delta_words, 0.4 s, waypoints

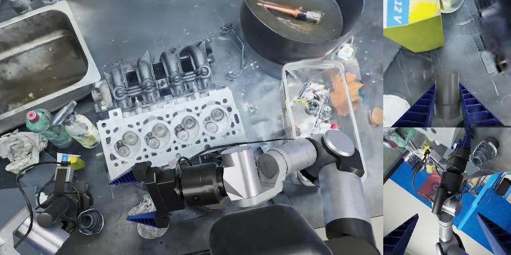R -160 755 64, -94 34 -8, 29 64 -71, 103. L -343 1010 115, 1 88 47, 100 0 -2, 39. Camera 1034, 0 95 30, 100 0 0

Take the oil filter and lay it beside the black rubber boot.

R right 0 tipaway 0 close 41 L left 1 down 2 away 1 tipaway 0 close 15
